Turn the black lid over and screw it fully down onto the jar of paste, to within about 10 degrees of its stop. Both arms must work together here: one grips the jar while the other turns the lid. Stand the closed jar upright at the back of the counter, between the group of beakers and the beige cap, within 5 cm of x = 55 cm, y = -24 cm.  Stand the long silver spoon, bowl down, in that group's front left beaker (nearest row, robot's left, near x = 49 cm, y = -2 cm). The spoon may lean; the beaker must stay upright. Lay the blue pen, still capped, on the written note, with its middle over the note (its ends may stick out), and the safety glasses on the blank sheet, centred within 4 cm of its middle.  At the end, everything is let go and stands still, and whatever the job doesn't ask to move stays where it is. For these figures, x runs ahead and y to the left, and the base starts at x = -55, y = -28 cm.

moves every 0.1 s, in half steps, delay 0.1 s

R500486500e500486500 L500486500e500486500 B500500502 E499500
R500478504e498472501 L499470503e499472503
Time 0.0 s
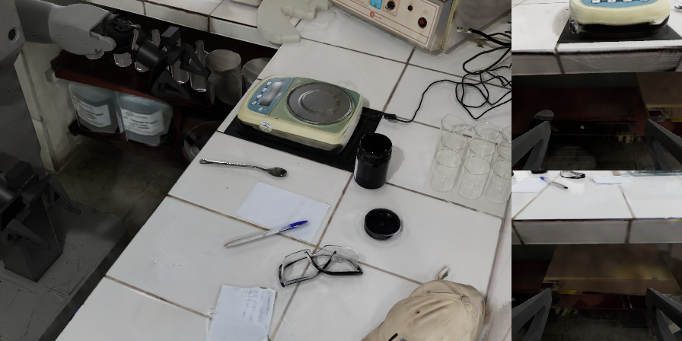C545 R409723435586534461458502409089e268713509 L463724545584536460456502410089e317714608 E500538

R500466504e498460501 L499458503e499460503
R499460503e498454501 L499456503e499456503
R498456501e498454501 L499454503e499454503
R498456501e498454501 L499454503e499454503
R498456501e498454501 L499454503e499454503
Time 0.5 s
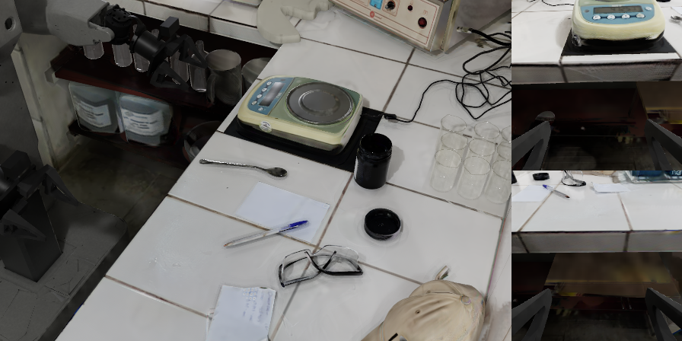C545 R409715435586534461458502409089e268706509 L463717545584536460457502410089e317707608 E500538

R499456503e498454501 L501452502e501454502
R499456503e498454501 L501452502e501454502
R498456501e500454500 L500454500e501454502
R500456500e500454500 L500454500e501454502
R500454500e500454500 L499454503e498454501
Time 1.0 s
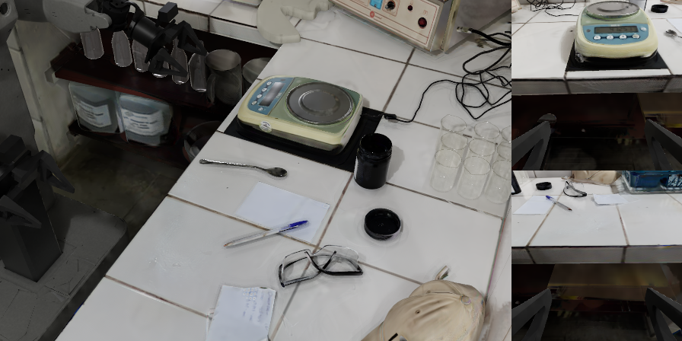C545 R409706435586534461458502409089e268698509 L463708545584536460456502410089e317698608 E500538

R498456501e500454500 L498454501e498454501
R499456503e498454501 L500454500e500454500
R499456503e498454501 L501454502e501454502
R500456500e500454500 L501454502e501454502
R500456500e500454500 L499456503e500454500
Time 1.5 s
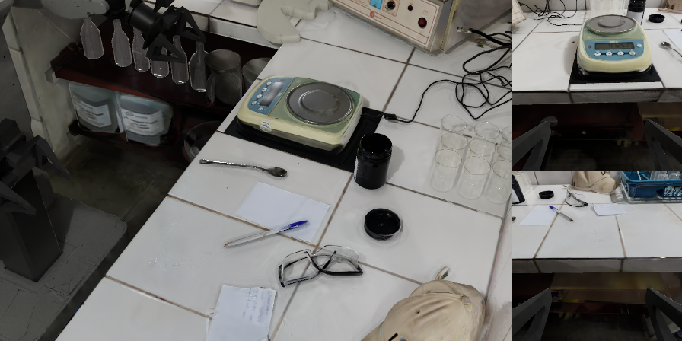C545 R409698435586534461458502409089e268689509 L463699545584536460456502410089e317690608 E500538

R499456503e500454500 L499456503e498454501
R499456503e498454501 L500456500e500454500
R498456501e500454500 L500454500e501454502
R500456500e500454500 L501454502e501454502
R501456502e500454500 L501456502e500454500
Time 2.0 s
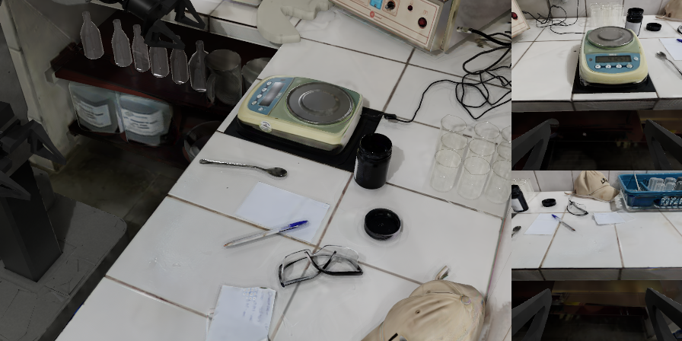C545 R409689435586534461458502409089e268680509 L463690545584536460456502410089e317681608 E500538

R499456503e500454500 L498456501e500454500
R498456501e498454501 L498454501e498454501
R498456501e500454500 L501454502e501454502
R500456500e500454500 L501454502e501454502
R500456500e500454500 L501456502e500454500
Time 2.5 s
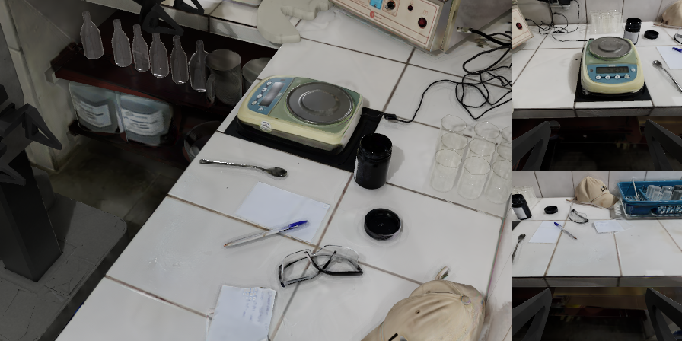C545 R409680435586534461458502409089e268671509 L463681545584536460456502410089e317672608 E500538

R498456501e500454500 L499456503e500454500
R499456503e498454501 L500454500e500454500
R499456503e500454500 L500456500e501454502
R501462502e500460500 L501462502e501460502
R500476500e500476500 L498476501e498474501
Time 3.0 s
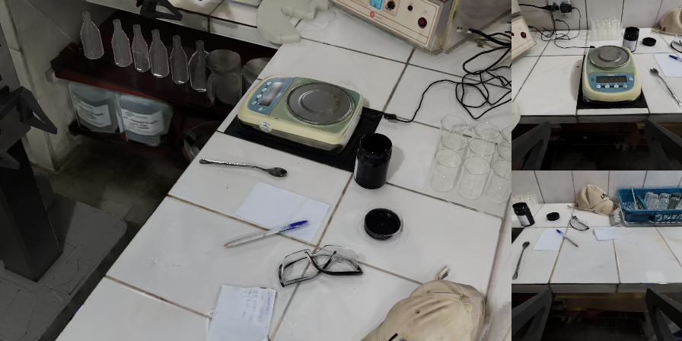C545 R409671435586534461458502409089e268664509 L463673545584536460456502410089e317664608 E500538

R498488501e500488500 L498486501e500488500
R499496503e498494501 L501494502e500496500
Re499498498 Le501498502
Re500498500 Le501498502
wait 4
B504498501
B509495501
B513493500
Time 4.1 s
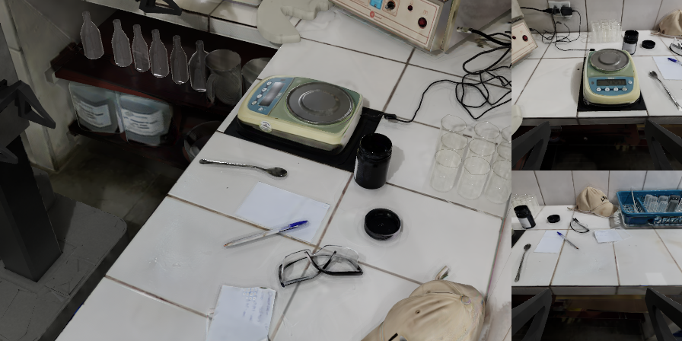C545 R409670435586534461458502409089e268662508 L464671545584536460457502410089e318662607 E500538

B516491500
B517490500
B518490500
B518490500
B518490500
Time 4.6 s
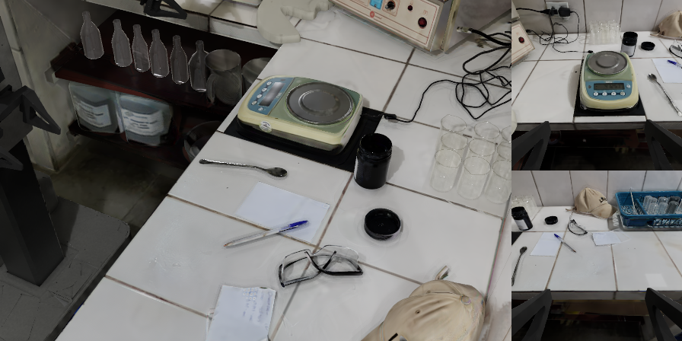C545 R413670431586534461458502409089e271662504 L467671540584536460457502410089e321662603 E500538

B518490500
B517490500
B517490500
B517489500
B518489500
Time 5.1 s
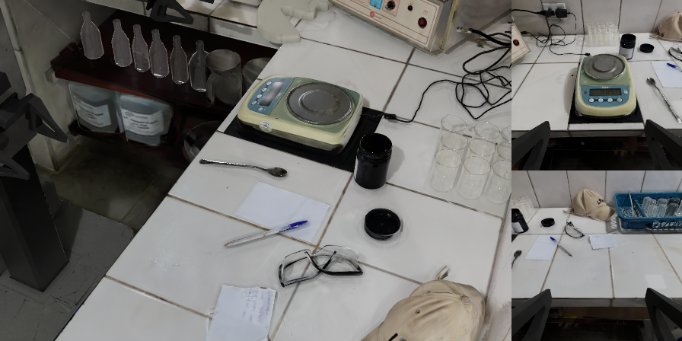C545 R416670426586534461458502409089e275662499 L470671535584536460457502410089e324662599 E500538

B518489500
B518490500
B518490500
B517490501
B517490500
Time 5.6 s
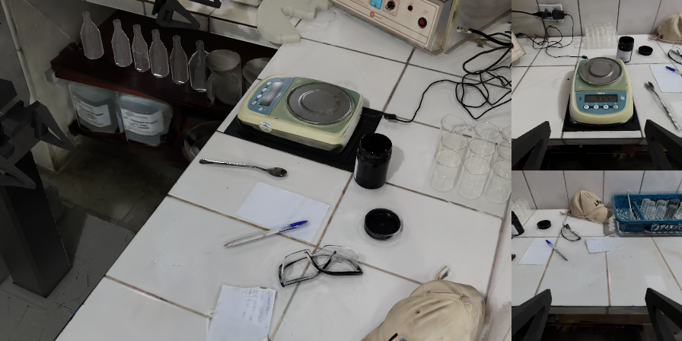C545 R420670421586534461458502409089e278662494 L474671530584536460457502410089e328662594 E500538

B517490500
B518490500
B518490500
B518490500
B518489500
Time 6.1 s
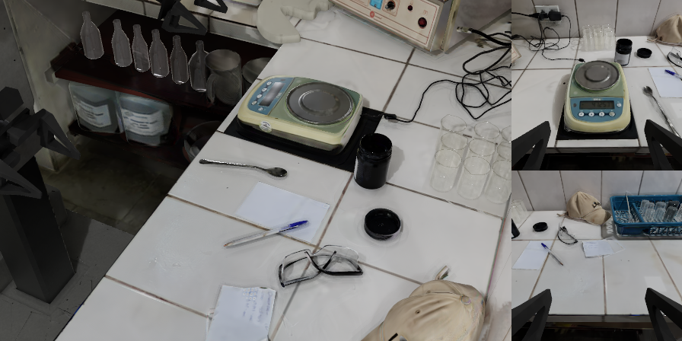C545 R423670416586534461458502409089e282662489 L478671525584536460457502410089e331662589 E500538

B518489500
B517489500
B517490500
B517490500
B518490500
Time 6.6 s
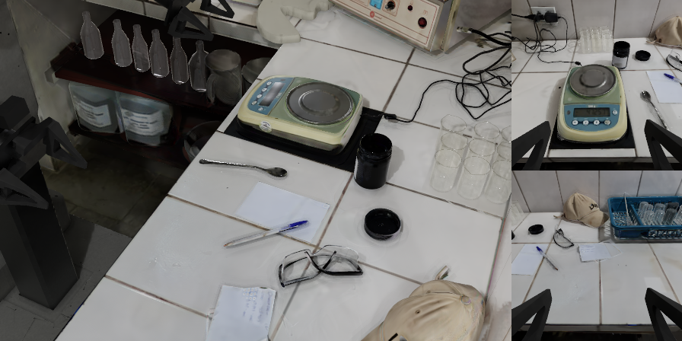C545 R427670411586534461458502409089e285662484 L481671520584536460457502410089e335662584 E500538

B518490500
B518490500
B518490500
B517490500
B517489500
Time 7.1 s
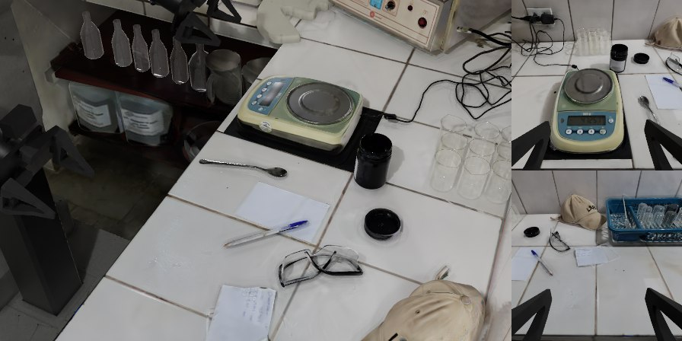C545 R430670406586534461458502409089e289662479 L485671516584536460457502410089e338662579 E500538

B517489500
B518489500
B518490500
B518490500
B518490500
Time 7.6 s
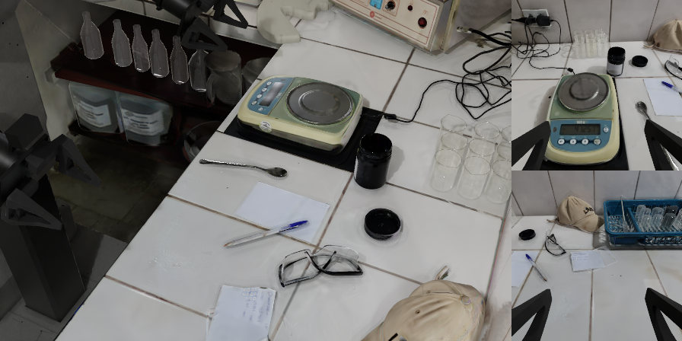C545 R434670401586534461458502409089e292662474 L488671511584536460457502410089e342662574 E500538

B518490500
B517490500
B517490500
B517490500
B517490500
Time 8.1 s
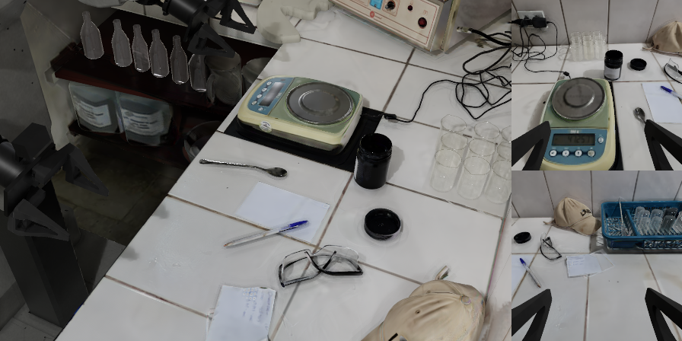C545 R437670397586534461458502409089e295662470 L491671506584536460457502410089e345662569 E500538

B518489500
B518489500
B518489500
B518490500
B518490500
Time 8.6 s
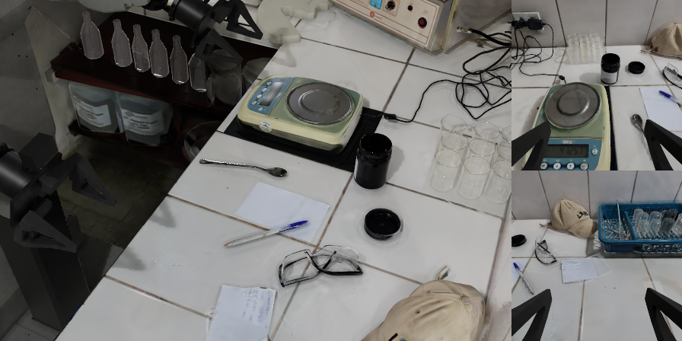C545 R441670391586534461458502409089e299662465 L495671501584536460457502410089e349662564 E500538

B517490500
B517490500
B517490500
B518490500
B518490500
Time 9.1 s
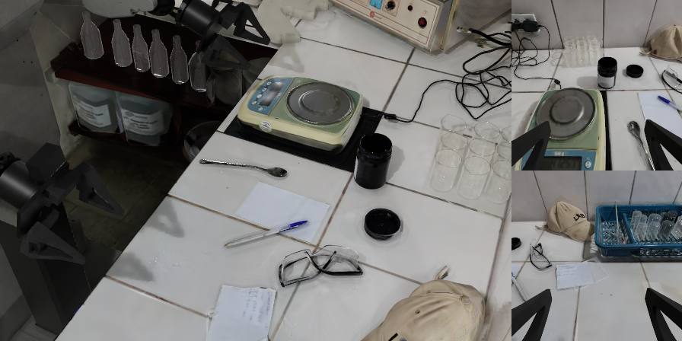C545 R444670386586534461458502409089e303662460 L499671496584536460457502410089e352662559 E500538

B518489500
B518489500
B517489500
B517490500
B517490500
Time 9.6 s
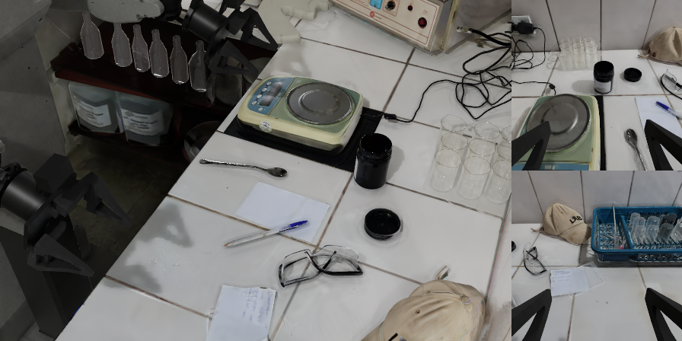C545 R448670381586534461458502409089e306662455 L502671491584536460457502410089e356662554 E500538

B518490500
B518490500
B518490500
B518490500
B517490500
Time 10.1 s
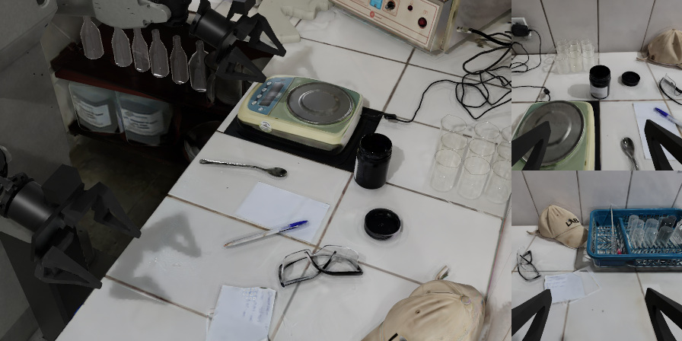C545 R451670376586534461458502409089e310662450 L506671486584536460457502410089e359662549 E500538

B517490500
B517489500
B518489500
B518489500
B518490500
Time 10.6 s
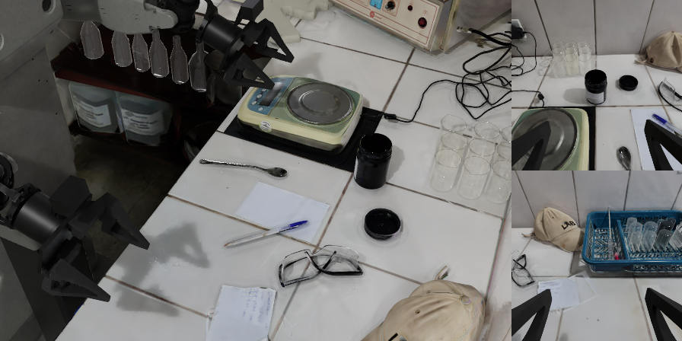C545 R455670371586534461458502409089e313662445 L509671481584536460457502410089e363662544 E500538

B518490500
B517490500
B517490500
B517490500
B518490500
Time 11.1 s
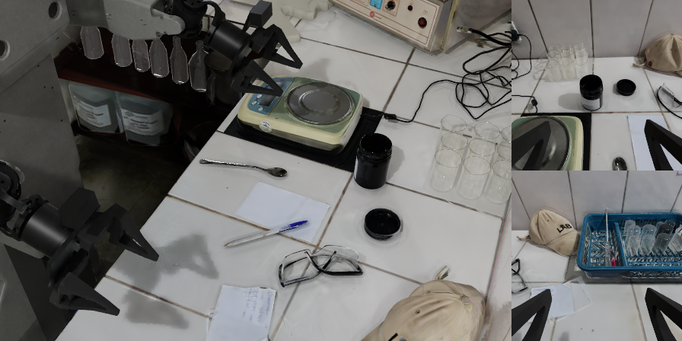C545 R458670366586534461458502409089e317662440 L513671476584536460457502410089e366662539 E500538

B518490500
B518489500
B518489500
B518489500
B517490500
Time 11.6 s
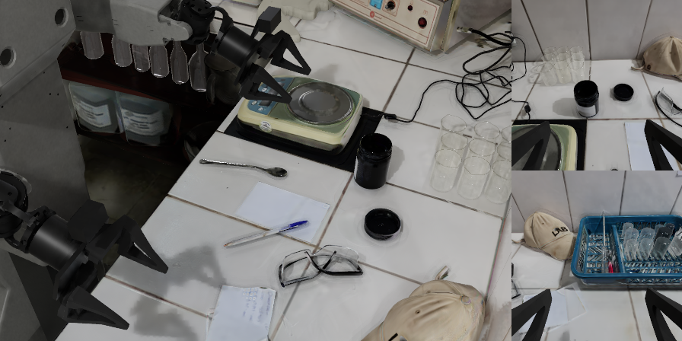C545 R462670362586534461458502409089e320662435 L516671472584536460457502410089e370662535 E500538

B517490500
B517490500
B518490500
B518490500
B518490500
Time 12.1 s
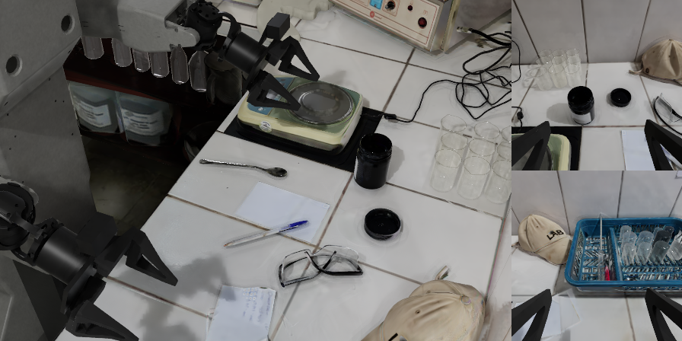C545 R465670357586534461458502409089e324662430 L520671466584536460457502410089e373662530 E500538

B518490500
B513492500
B509494500
B505496500
hold
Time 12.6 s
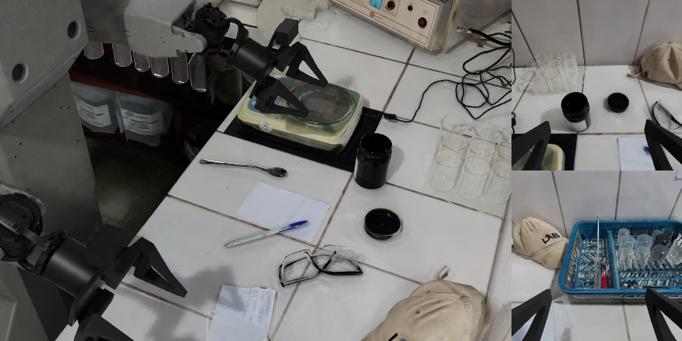C545 R468670353586534461458502409089e326662427 L522671463584536460457502410089e376662526 E500540

hold
hold
E499607
E499607
E499560
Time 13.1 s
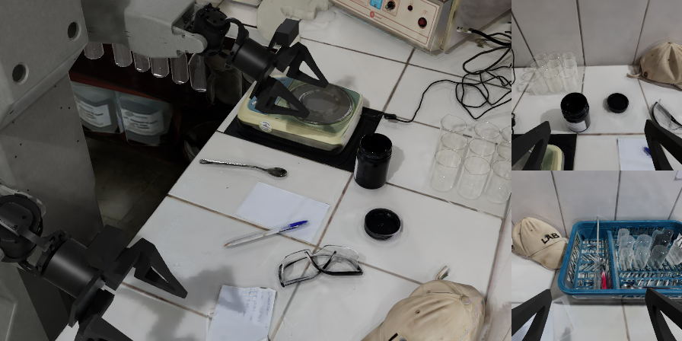C545 R468670353586534461458502409089e326662426 L522671462584536460457502410089e376662526 E500549

E499510
hold
hold
R508504516506494495460 L484508503501498502460
R514508533513488489460 L470520508500496504460
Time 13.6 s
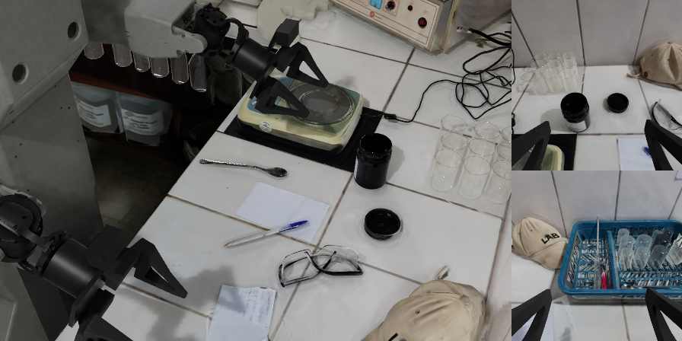C545 R468670353586533462459503409075e326662426 L522672463584536460457502410074e373661526 E500559

R526524567526474485460 L439546516503492510460
R536536592534464483476 L412564520502490513471
R543542606532456493492e499504456 L395576522502488517486e408442520
R544542605526452503500e509510436 L392582530504486518500e413438527
R547538602513450514500 L391580528503488516500
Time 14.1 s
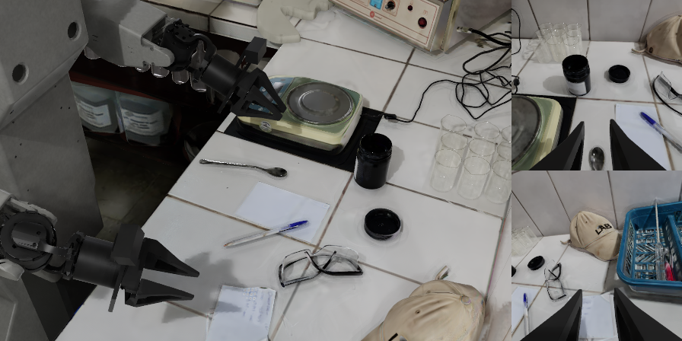C545 R477680379595532503492532406030e327662421 L503686467584545469466500406024e358652527 E500559

R550536598503452521500 L393578532503486516500
R550534603492452530500 L405578528503486516500
R551532600483456537500 L417574516503490514500e466460526
R553532595469462542500 L451552513504494509500e496480542
R554532594460466546500e620514380 L478532504
